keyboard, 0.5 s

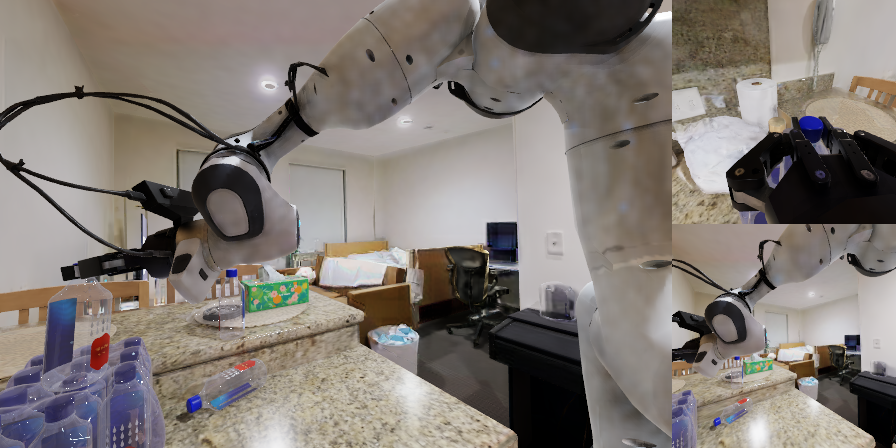R -399 59 427, -98 18 -5, -5 0 100, 30. Camera 400, 0 -2 100, 100 2 0

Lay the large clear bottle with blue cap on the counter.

> d82 r41 w22 i6 q5 l2 x30
